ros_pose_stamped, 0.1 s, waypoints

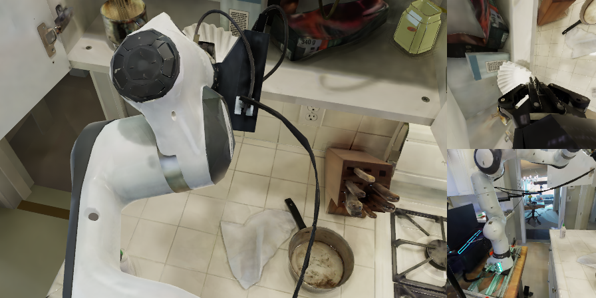R 664 155 502, 71 4 -70, -70 -4 -71, 8. Camera 152 -1 985, 61 16 -78, 24 -97 0
pose: {position: {x: 0.6636, y: 0.1550, z: 0.5018}, orientation: {x: -0.669, y: 0.635, z: -0.267, w: 0.280}}
gripper: {position: 0.0080}

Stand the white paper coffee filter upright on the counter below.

pose: {position: {x: 0.6464, y: 0.1547, z: 0.5360}, orientation: {x: -0.669, y: 0.635, z: -0.266, w: 0.279}}
gripper: {position: 0.0081}
